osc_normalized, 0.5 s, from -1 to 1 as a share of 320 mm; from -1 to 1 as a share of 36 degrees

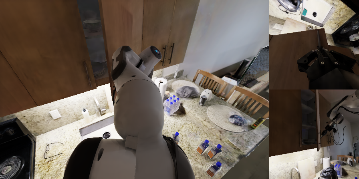R 558 -172 747, 59 36 -72, -50 87 2, 13. Camera -94 -19 1199, 73 -29 -62, -36 -93 1

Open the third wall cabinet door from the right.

[-0.174, -0.359, 0.001, -0.002, -0.001, 0.184, 0.99]
